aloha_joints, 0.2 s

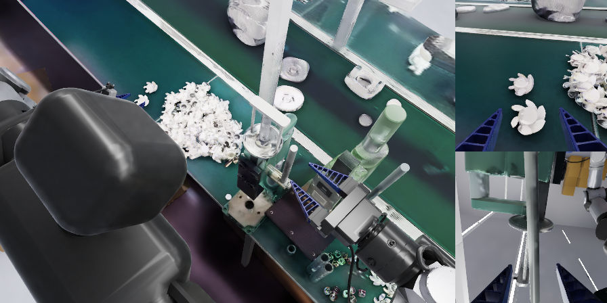R joints -26 -68 10 -91 -159 76 -3, 346 -155 433, 3 100 -4, -99 3 -13, 50. L joints -3 71 -68 -86 -71 62 -70, 326 500 55, 93 23 -27, 23 -97 0, 66. Camera 46 -258 1062, 32 34 -88, 72 -69 0
[-0.048, 1.237, -1.183, -1.507, -1.246, 1.083, -1.213, 0.63, -0.448, -1.188, 0.175, -1.590, -2.779, 1.331, -0.047, 0.48]

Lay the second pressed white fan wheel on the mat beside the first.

[-0.035, 1.257, -1.179, -1.540, -1.239, 1.099, -1.202, 0.64, -0.438, -1.181, 0.145, -1.578, -2.771, 1.353, -0.037, 0.48]
